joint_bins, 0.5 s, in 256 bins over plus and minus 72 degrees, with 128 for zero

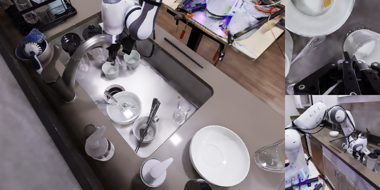R joints -11 53 -4 -100 6 164 38, 654 -175 -137, 16 -5 -99, 81 58 10, 5. Camera 903 339 536, -31 -34 -89, -74 67 0

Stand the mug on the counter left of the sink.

133 111 127 114 128 126 130 1
